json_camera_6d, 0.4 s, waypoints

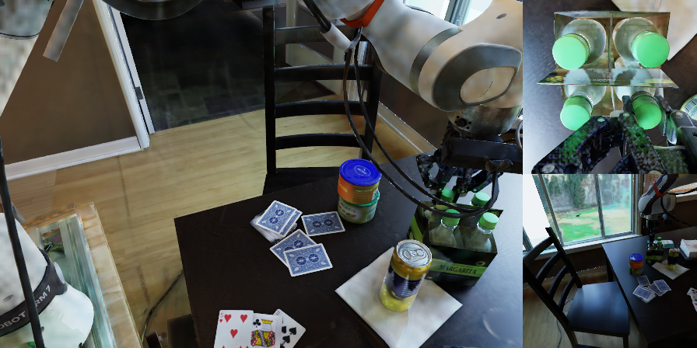R 341 45 653, 4 76 65, -98 -10 18, 25. Camera 623, -4 -75 -66
{"arm": {"position": [0.341, 0.045, 0.653], "rotation": [-0.202, 0.646, -0.736, -0.979, -0.103, 0.178], "gripper": 0.025}}

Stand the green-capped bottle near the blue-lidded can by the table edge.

{"arm": {"position": [0.339, 0.044, 0.650], "rotation": [-0.201, 0.646, -0.736, -0.979, -0.103, 0.176], "gripper": 0.000}}
